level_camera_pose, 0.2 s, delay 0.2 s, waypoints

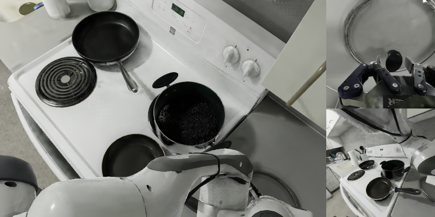R 294 768 84, 36 91 21, -51 0 86, 59. Camera 825, 0 89 46, 100 0 0
R573692271536591521449500586059

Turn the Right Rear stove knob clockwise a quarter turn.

R573690271536591521449500586059
